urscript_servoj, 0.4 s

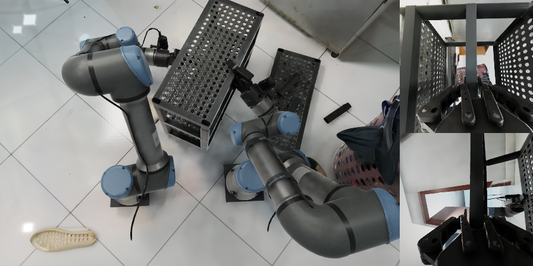R joints -77 -64 -151 -122 244 -74, 383 -166 383, 70 62 34, 18 31 -93, 30. L joints -79 -127 -98 -135 19 88, 509 -55 196, -15 -99 0, 0 0 100, 27. Camera -123 -33 1273, 28 -3 -96, -4 -100 1
servoj([-1.3490, -1.1176, -2.6424, -2.1242, 4.2540, -1.2838]) # right
rq_move(168) # right
servoj([-1.3845, -2.2102, -1.7086, -2.3509, 0.3352, 1.5392]) # left
rq_move(176) # left

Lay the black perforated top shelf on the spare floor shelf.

servoj([-1.3490, -1.1139, -2.6431, -2.1275, 4.2550, -1.2832]) # right
rq_move(255) # right
servoj([-1.3836, -2.2112, -1.7074, -2.3503, 0.3347, 1.5391]) # left
rq_move(255) # left
